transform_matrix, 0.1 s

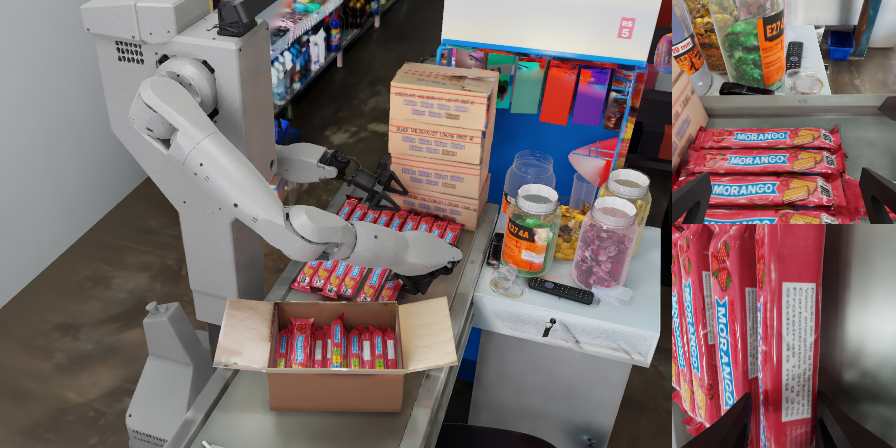R 500 44 30, -66 23 -72, 73 -1 -68, 39. L 449 249 167, 93 1 -37, 1 -100 -1, 89. Camera 881 -1517 1321, -28 78 -56, 94 34 0
right matrix: 0.161 0.734 -0.660 0.500 0.974 -0.010 0.227 0.044 0.160 -0.679 -0.716 0.030; gripper: 0.039
left matrix: 0.368 0.006 0.930 0.449 -0.010 -1.000 0.011 0.249 0.930 -0.013 -0.368 0.167; gripper: 0.089

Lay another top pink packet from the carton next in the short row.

right matrix: 0.151 0.742 -0.653 0.517 0.975 -0.004 0.222 0.045 0.162 -0.670 -0.724 0.037; gripper: 0.044
left matrix: 0.368 0.006 0.930 0.449 -0.010 -1.000 0.011 0.251 0.930 -0.013 -0.368 0.165
